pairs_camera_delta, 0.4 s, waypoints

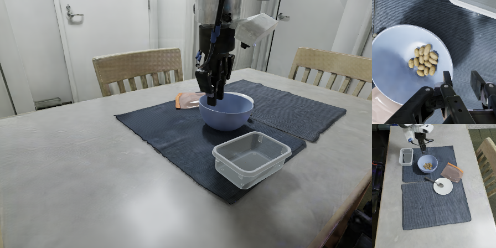R 72 -63 551, 6 83 56, -57 49 -66, 32. Camera 314, 5 -89 -46

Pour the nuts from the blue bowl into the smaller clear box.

position x=-5 y=-6 z=+5 rotation rx=+1.5 ry=-0.2 rz=+0.5 grip=-1
